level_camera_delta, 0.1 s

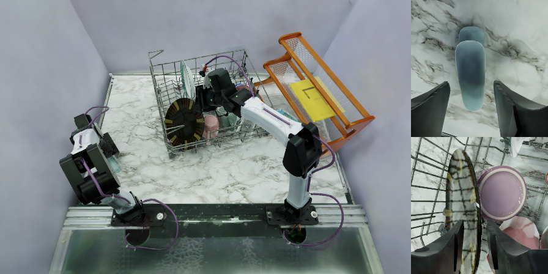R -24 736 563, -61 59 53, 78 32 53, 28. L -407 899 397, -16 97 21, 81 0 59, 53. Camera 948, 1 87 49, 100 -1 0

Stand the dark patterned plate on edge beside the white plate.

R501514498500502500499 L499512503502500500501
